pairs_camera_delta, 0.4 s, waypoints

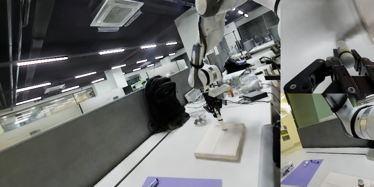R 496 138 895, 38 92 6, -89 38 -25, 24. Camera 425, -39 -92 -5

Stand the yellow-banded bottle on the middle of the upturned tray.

position x=-49 y=-62 z=-47 rotation rx=+0.4 ry=+3.9 rz=+0.1 grip=-23
